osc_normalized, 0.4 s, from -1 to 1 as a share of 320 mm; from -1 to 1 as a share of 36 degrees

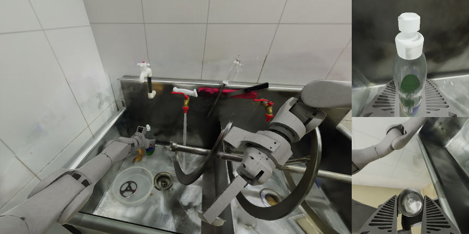R 188 -52 471, -52 73 -45, 43 -23 -87, 64. L 771 210 128, 76 -18 -62, -27 -96 -6, 58. Base. Camera 52 28 838, 81 0 -58, 0 -100 -1

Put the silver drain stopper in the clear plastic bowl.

[0.000, 0.000, 0.000, 0.000, 0.000, 0.000, 0.61, -0.002, -0.002, -0.002, 0.001, -0.007, -0.002, -0.50, 0.000, 0.000, 0.000]
